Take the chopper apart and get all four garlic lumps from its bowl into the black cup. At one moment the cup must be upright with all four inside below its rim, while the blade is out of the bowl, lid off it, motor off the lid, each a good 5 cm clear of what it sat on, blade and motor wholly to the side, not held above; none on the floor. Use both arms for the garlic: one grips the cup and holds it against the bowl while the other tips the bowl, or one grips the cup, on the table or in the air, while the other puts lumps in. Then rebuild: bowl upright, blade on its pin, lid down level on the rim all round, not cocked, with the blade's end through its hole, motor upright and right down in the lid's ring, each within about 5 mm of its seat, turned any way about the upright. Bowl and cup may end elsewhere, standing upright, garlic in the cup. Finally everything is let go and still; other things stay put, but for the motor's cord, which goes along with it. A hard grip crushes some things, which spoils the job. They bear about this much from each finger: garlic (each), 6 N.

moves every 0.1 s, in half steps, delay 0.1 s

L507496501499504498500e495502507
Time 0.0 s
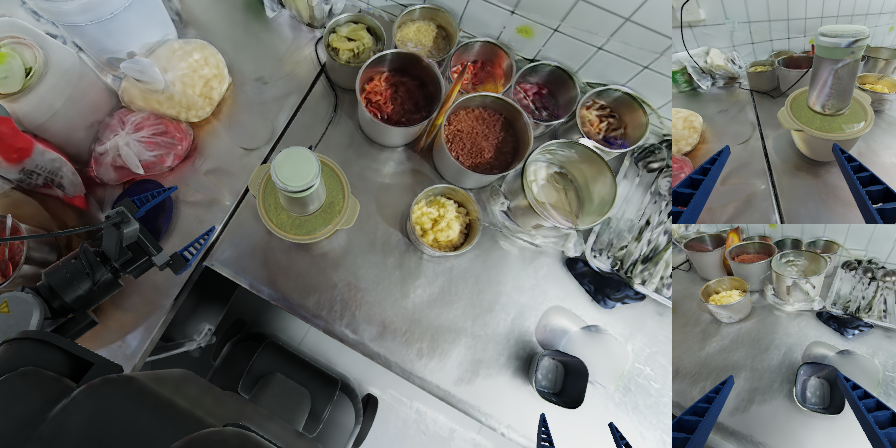C577 R596658211511557582599498488101e532631125 L439660298568527568570502429101e389626188

L525488505498514496500e481510528
L547474509495526496500e460518558
L564462512495538498500e448522587
L572452513495544503500e441520613
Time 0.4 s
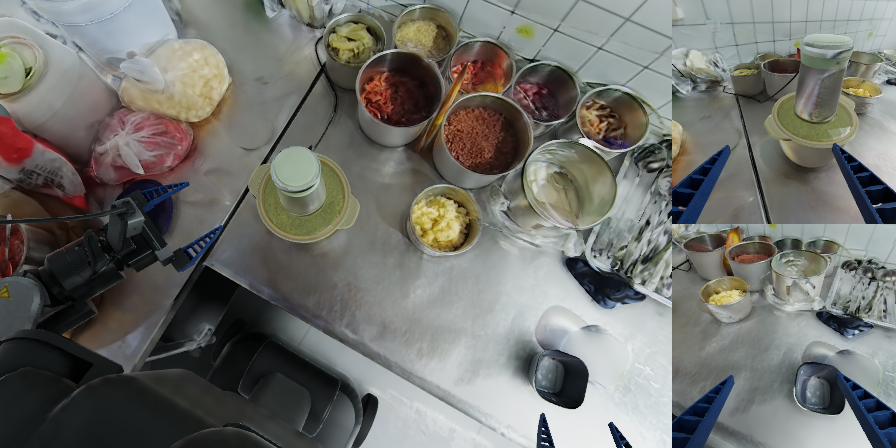C577 R596658211511557582599498488101e532631125 L447656299580528554557496418101e383628199

L566446516493546508500e443514635
L556442518495542516500e451502646
L543438523498536523500e461488648
L531436525500528527500e472474642
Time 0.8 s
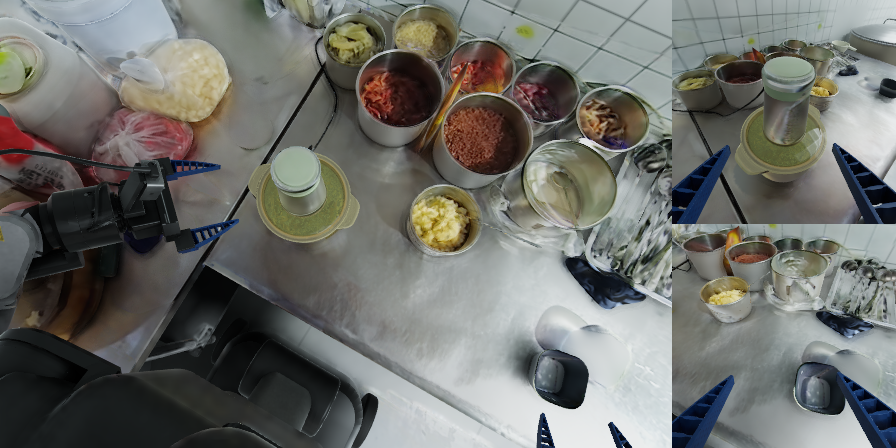C577 R596658211511557582599498488101e532631125 L459645302588539526531494405101e374628224

L517438529503518528500e482466628
L508442529505510527500e491462606
L504452525506506520500e495464579
L502468517505502511500e497476547
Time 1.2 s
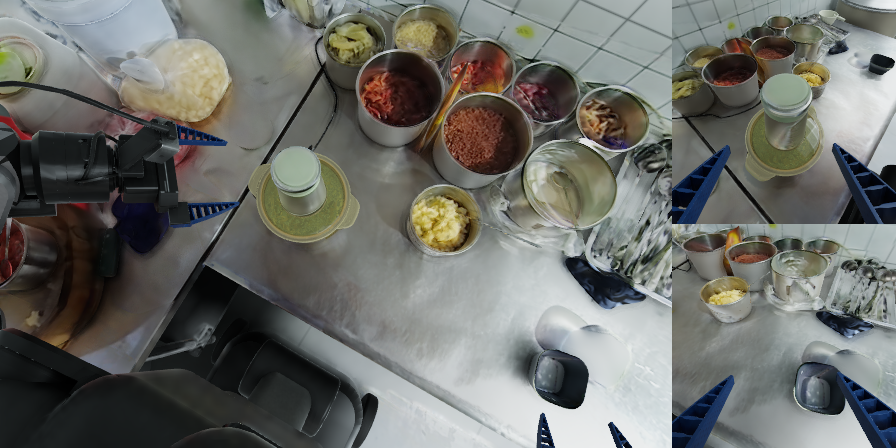C577 R596658211511557582599498488101e532631125 L461634307582554519523499403101e370623245

L500486509e498490519
L499496503
hold
hold
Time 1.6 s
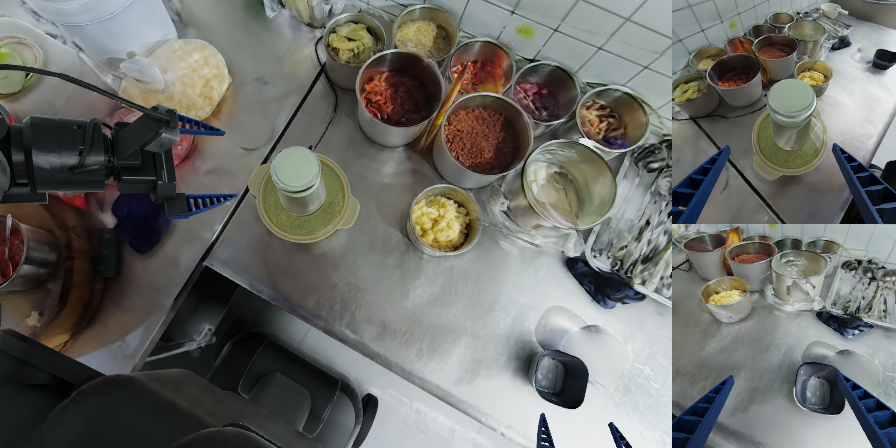C577 R596658211511557582599498488101e532631125 L461632308581555520523500403101e370621250

hold
L507498501499502503500e501494511
L525500496496504505500e505490531
L549500491492508506500e512484554
L564500485492510511500e519472573
L567502486492508515500e523460585
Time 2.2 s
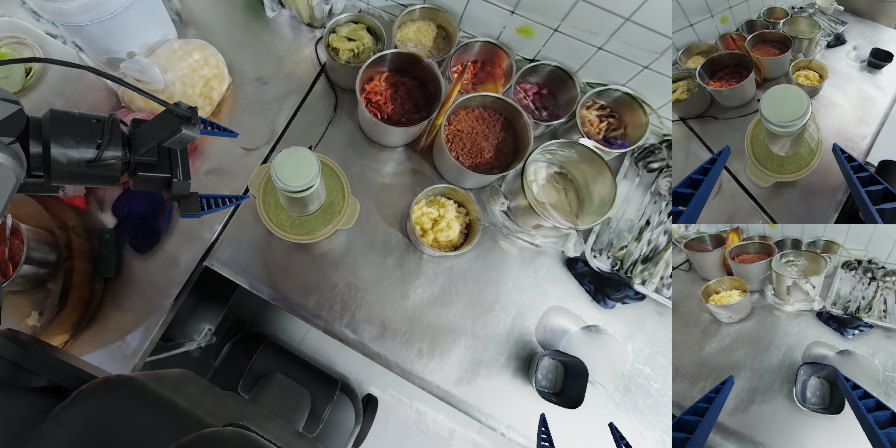C577 R596658211511557582599498488101e532631125 L469633306578560514520496402101e373617259

L563502488492504520500e528448587
L553504493496500522500e530436581
L538502501501494524500e528430569
L522502509503490523500e525430554
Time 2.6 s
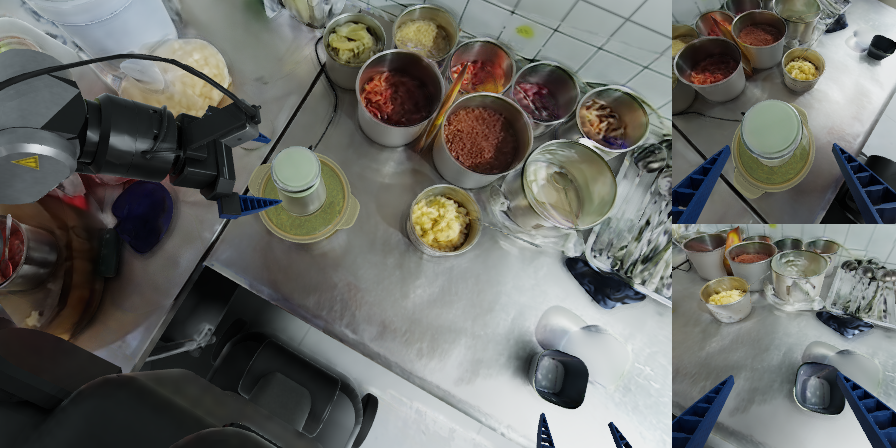C577 R596658211511557582599498488101e532631125 L480634305568572512523494403101e377606274

L512500514505490518500e520438539
L504498516505490513500e513450525
L501498511505492509500e509468513
L500498504e504486507
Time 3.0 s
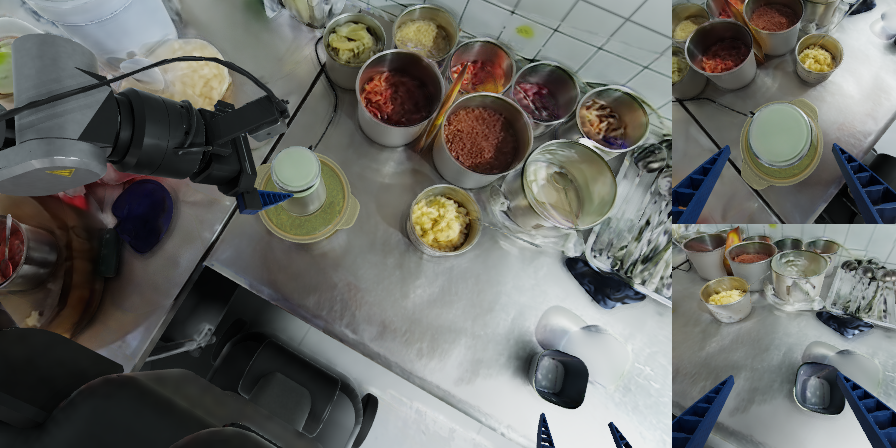C577 R596658211511557582599498488101e532631125 L481634308559578519531500405101e380596280

hold
hold
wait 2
L506520504e506514504
L522560511e518542509
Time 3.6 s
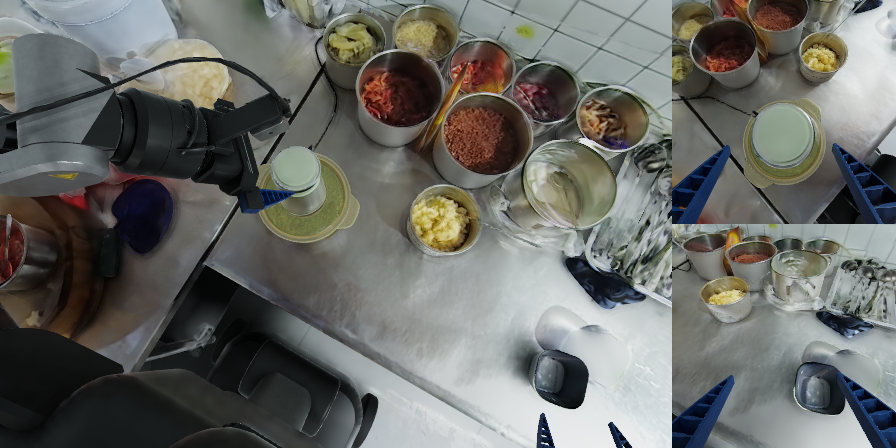C577 R596658211511557582599498488101e532631125 L481635309558579520531502405101e382597281

L541592506e530568511
L538580496e527558509
L522538491e515528503
L509508495
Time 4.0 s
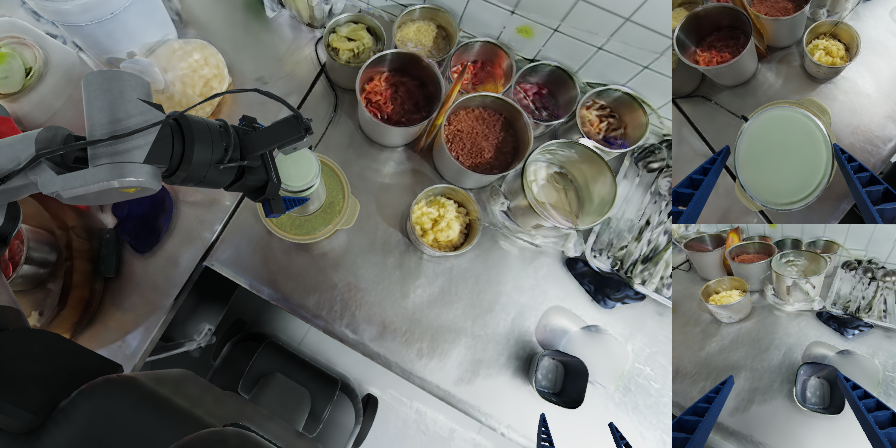C577 R596658211511557582599498488101e532631125 L486649310558579520531501405101e385605282

L506500499
L506500499
L505500497
L505500497
hold
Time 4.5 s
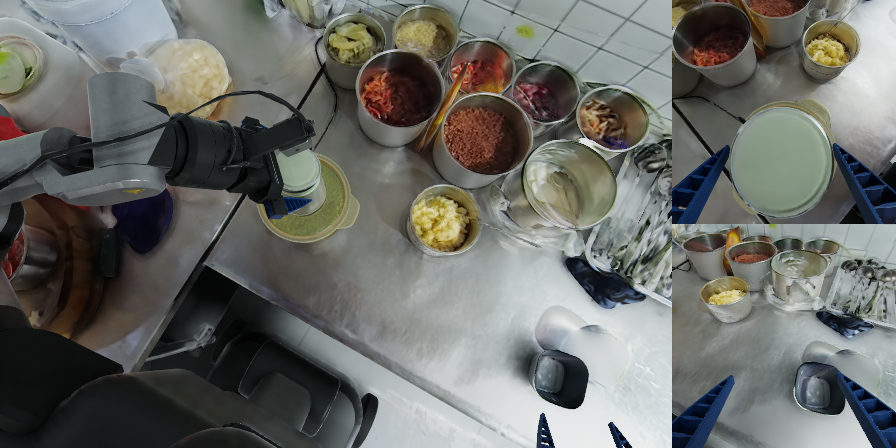C577 R596658211511557582599498488101e532631125 L487649310558579520531501405101e385605283

hold
hold
hold
L500500500498500501460
L500500500498500501460
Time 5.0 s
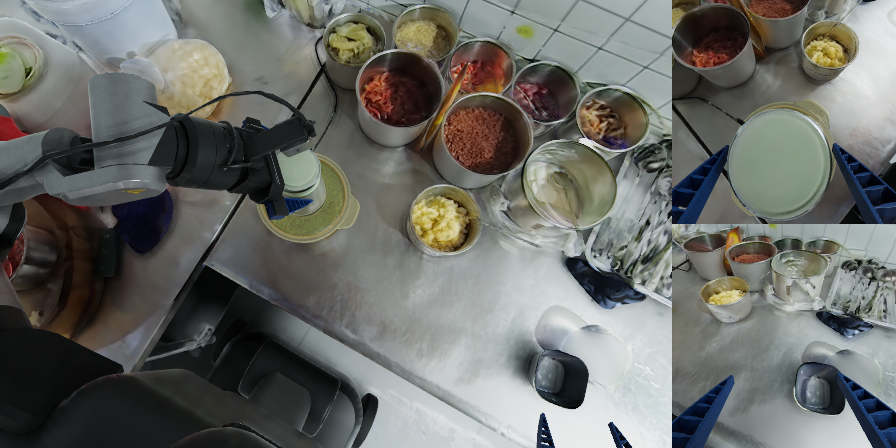C577 R596658211511557582599498488101e532631125 L487649310558579519531500405086e386605283

L500500500500500500460
L500500500500500500460
L500500500500500500460
L500500500500500500460
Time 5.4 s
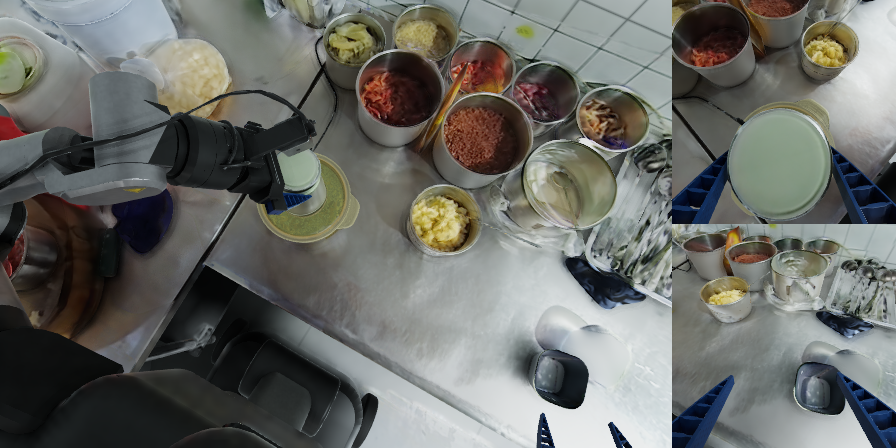C577 R596658211511557582599498488101e532631125 L487649310558579519531500405085e386605283

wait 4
L500490500
L500480500
L501470502
L501464506
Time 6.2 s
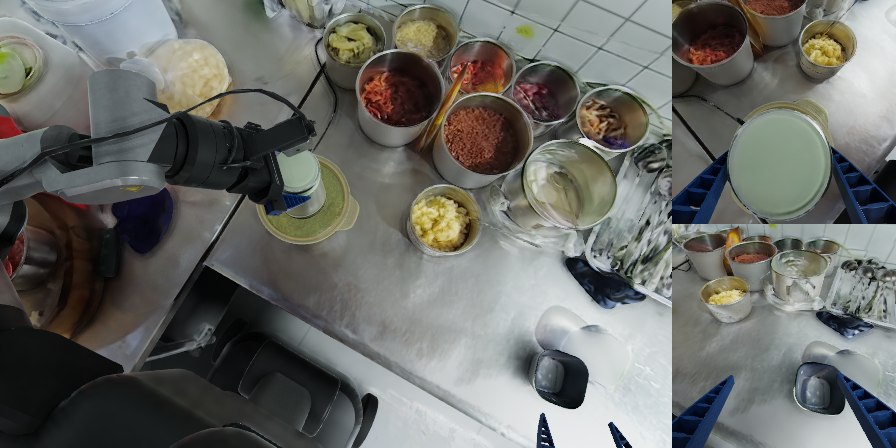C577 R596658211511557582599498488101e532631125 L487647309558580518531499405085e386605283

L501474506
L500486509e494482501
L499490507e494484501
L501492506
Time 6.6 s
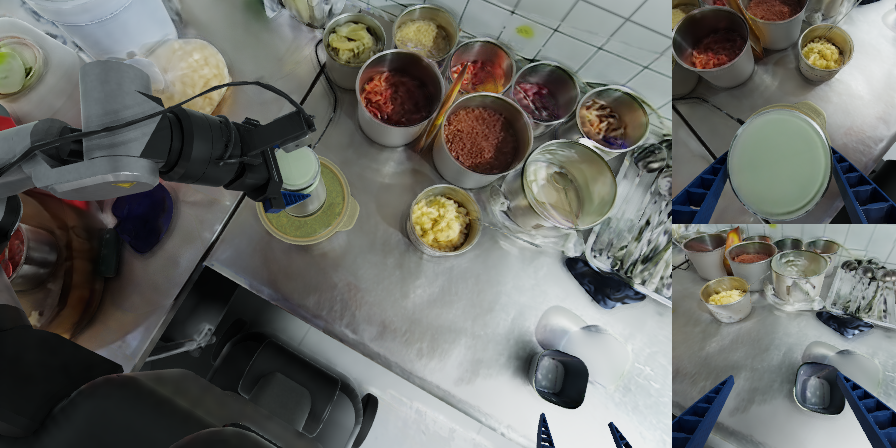C577 R596658211511557582599498488101e532631125 L487645309558580518531499405085e386603284

L501492506
L501492506
L500492504
L502494504
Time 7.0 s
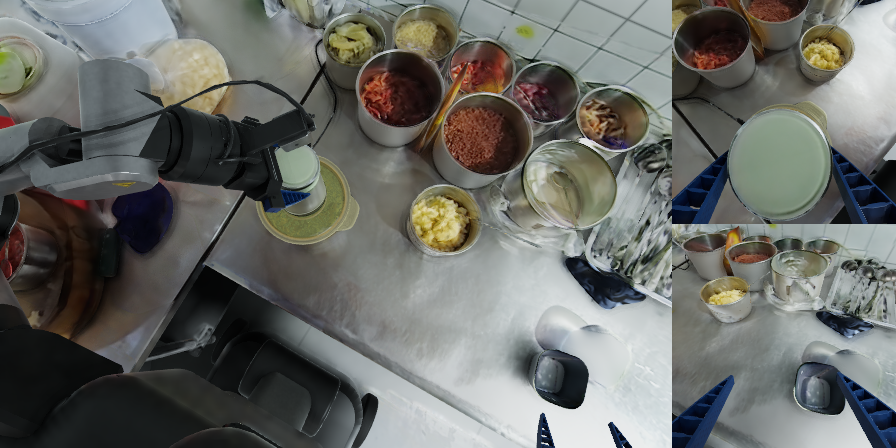C577 R596658211511557582599498488101e532631125 L487644310558579519531500405085e386602284

hold
hold
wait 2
L491496522e495484498
L471476575503500501490e486448498
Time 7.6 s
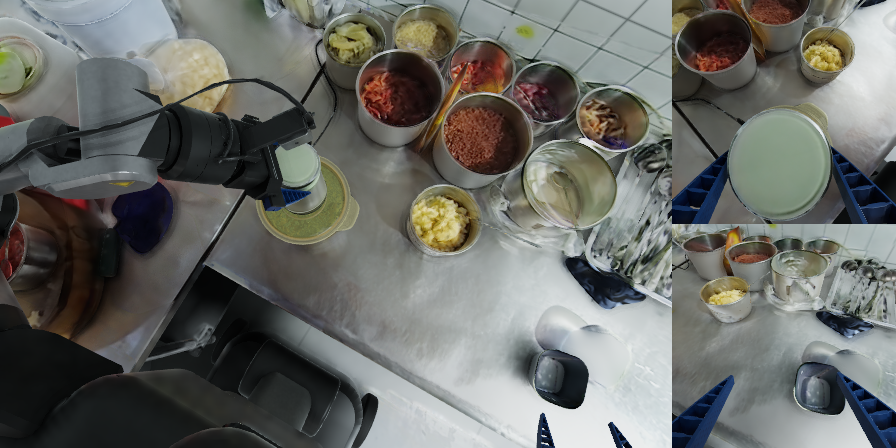C577 R596658211511557582599498488101e532631125 L487644311559579518530500405085e385599284

L451450624508494498490e482422496
L453444616509490495490e486434494
L476470555504494498490e494470496
L496496509
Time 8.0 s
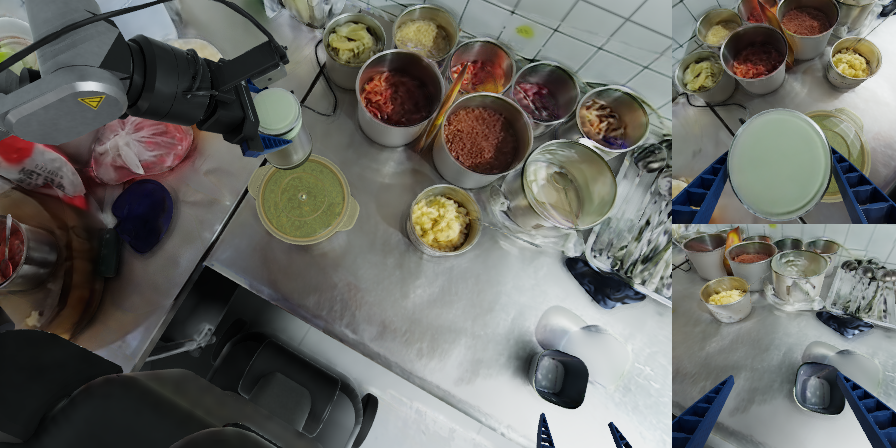C577 R596658211511557582599498488101e532631125 L479635331559577524534504406085e383589283

hold
hold
hold
L500502504e500502500
L496506518e504508503
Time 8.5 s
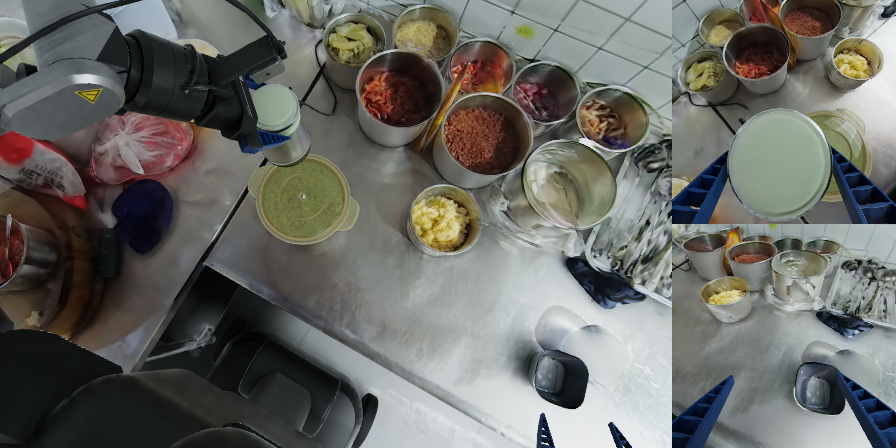C577 R596658211511557582599498488101e532631125 L479635331559577524533504406085e383589283

L491512536e506516504
L489522548498498496490e510522506
L483530560e513528509
L476542568495500496490e517534512
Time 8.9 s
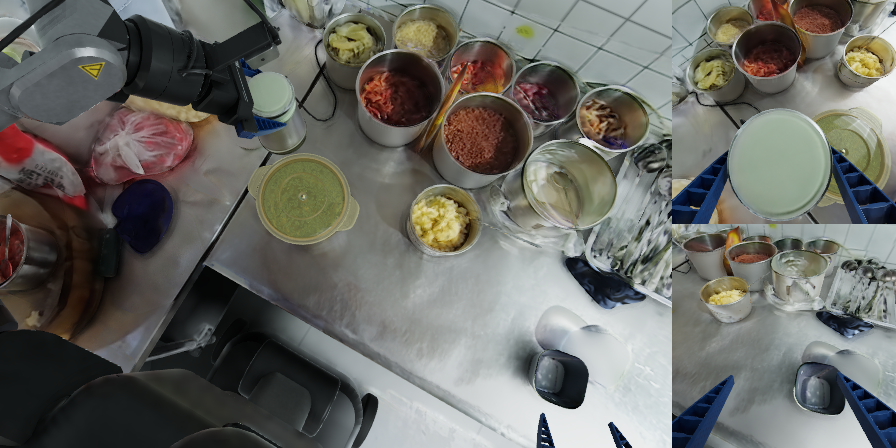C577 R596658211511557582599498488101e532631125 L476639341559577524534504406085e385593285

L468552570495500496490e522536511
L466562569e524536512
L463574564495498498490e529538512
L460582554e531538513
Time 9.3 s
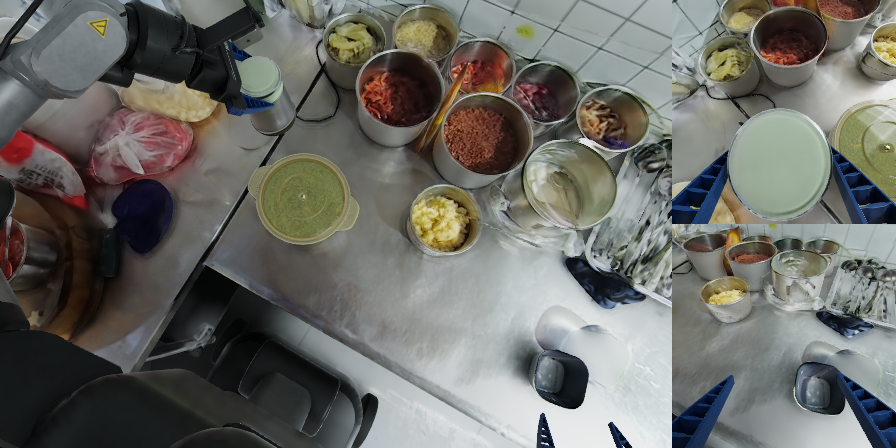C577 R596658211511557582599498488101e532631125 L467651356560576523534502406085e389599287

L457586544496500500490e530536511
L457588535e532534510
L461584524496502500490e532532510
L464580514496502500490e533530508
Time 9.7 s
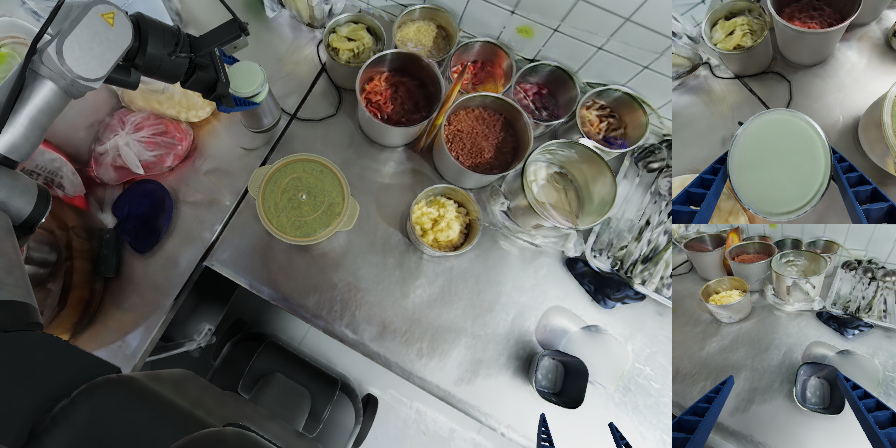C577 R596658211511557582599498488101e532631125 L457669364559577522532502405085e395606289

L471570506496502502490e529524508
L479558499e525520505
L487544496496502502490e520514503
L495526496e513508504
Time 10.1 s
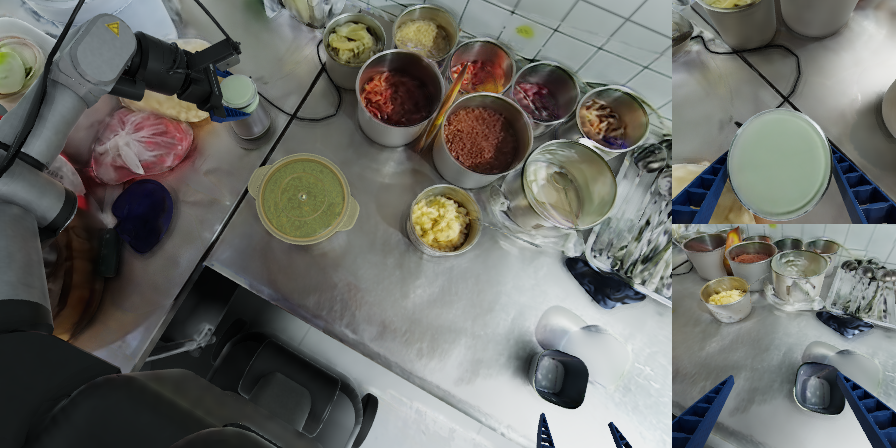C577 R596658211511557582599498488101e532631125 L450681366558579521532502405085e399610290

L504510495e508504503
L509502495
L510500493
L510500493
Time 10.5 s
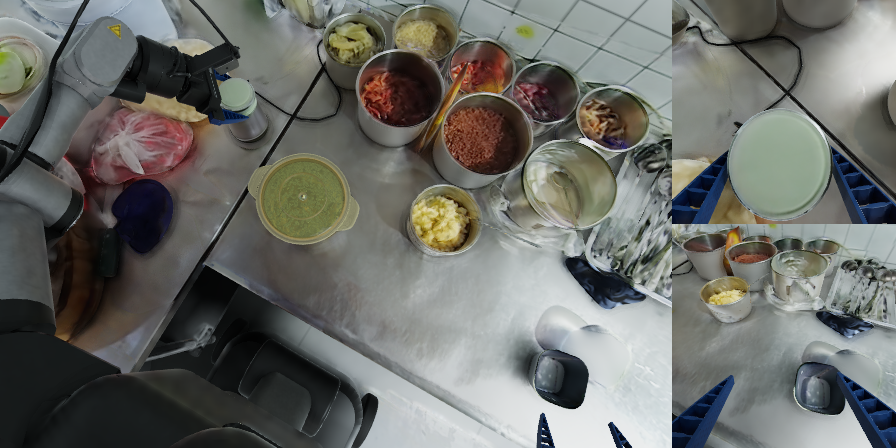C577 R596658211511557582599498488101e532631125 L450683366557579520531501405085e400611290

L508500494
L503502496
L503502496
hold
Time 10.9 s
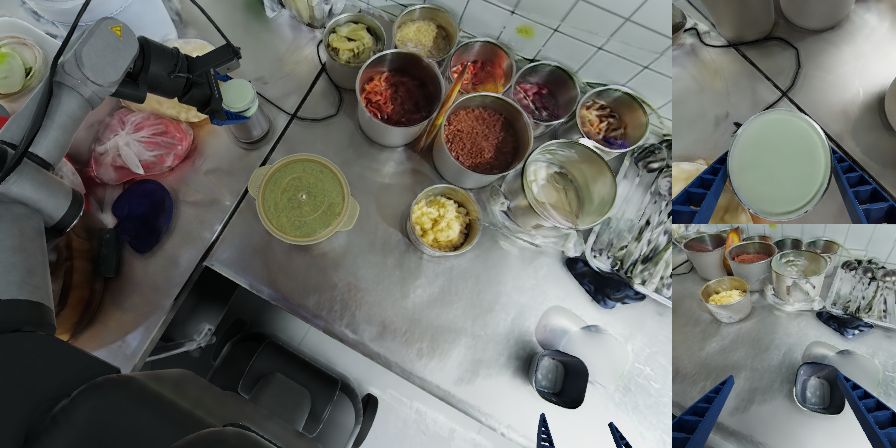C577 R596658211511557582599498488101e532631125 L451683365558579519531501405085e401611290

hold
L501500502500500500516
L501500502500500500516
L500500500500500500514
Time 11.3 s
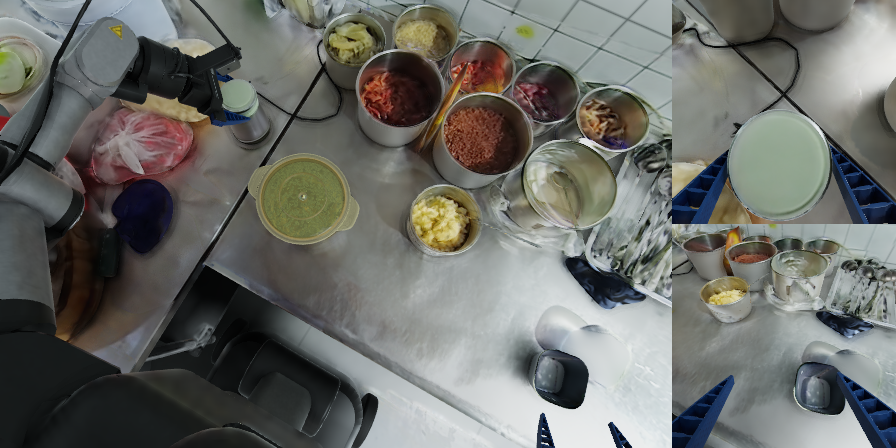C577 R596658211511557582599498488101e532631125 L451682366559579520531501405099e401611290

L495508496
L495506496
L496504497
L497504499
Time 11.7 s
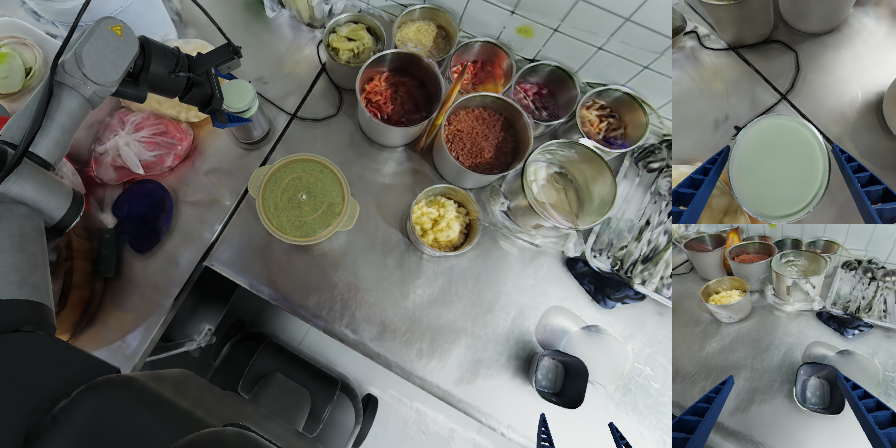C577 R596658211511557582599498488101e532631125 L451682365558579519531500405100e401611290

L496502500
hold
hold
L499468503e491486500
L499410503e470460499
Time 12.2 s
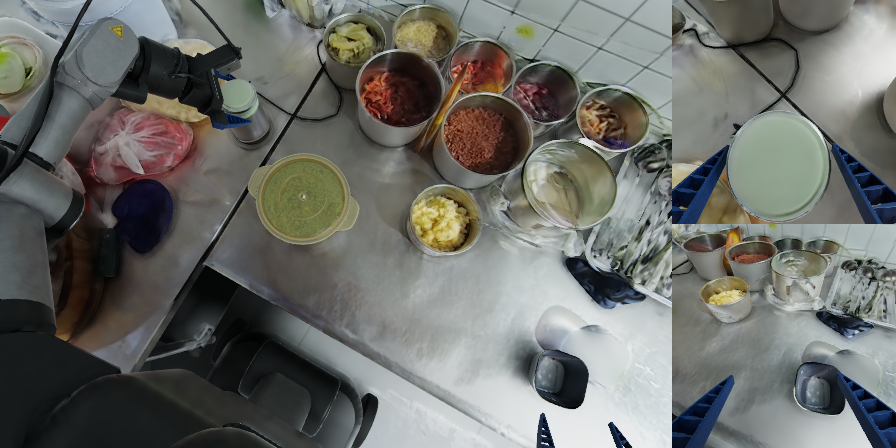C577 R596658211511557582599498488101e532631125 L452681365558579519531500405100e399609290

L496392505e466450499
L498434505e481470498
L498484501
L498496501
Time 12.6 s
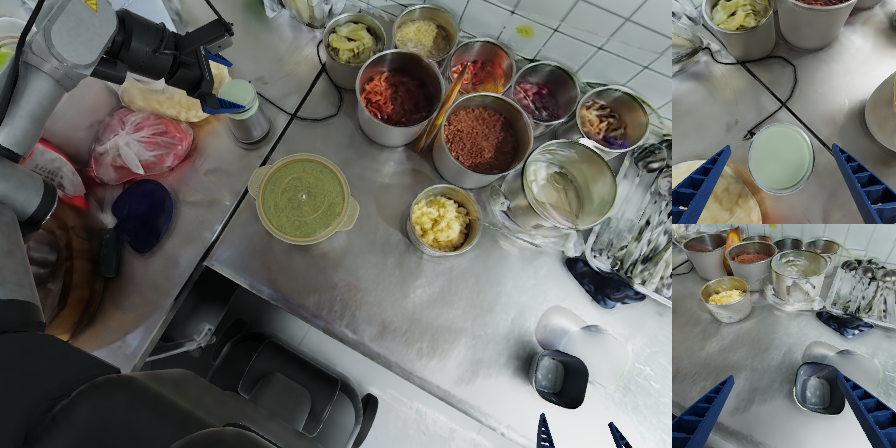C577 R596658211511557582599498488101e532631125 L451668365558579519531500405100e396604290

L498496501
L498496501
L496496502
L496498502
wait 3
L520498490498506501500e506498504
L570496457496524506500e522494513
L628494412495544516500e541488524
L660492374495558525500e561482532
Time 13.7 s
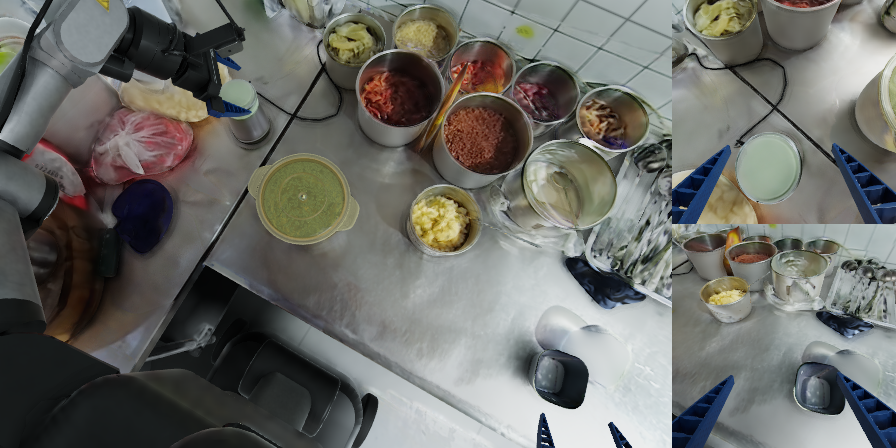C577 R596658211511557582599498488101e532631125 L463667357555583509517500401100e400602292

L649492352497566533500e571474533
L615494352503566537500e574466530
L578494371510558537500e565462523
L543496400510544533500e556466517
